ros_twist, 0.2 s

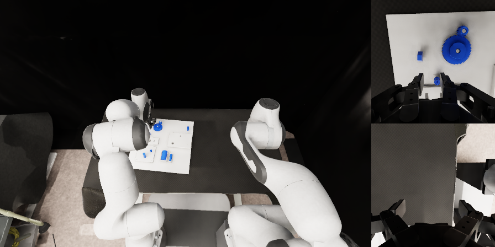R 320 -251 308, -3 1 -100, -100 1 3, 85. L 610 287 77, 1 0 -100, -11 -99 0, 28. Camera -154 41 1202, 57 0 -82, 0 -100 0

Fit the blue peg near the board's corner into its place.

right_twist: {linear: {x: 0.000, y: 0.000, z: 0.000}, angular: {x: 0.00, y: 0.00, z: 0.00}}
right_gripper: {position: 0.085}
left_twist: {linear: {x: 0.038, y: 0.021, z: -0.001}, angular: {x: 0.00, y: 0.01, z: -0.01}}
left_gripper: {position: 0.028}
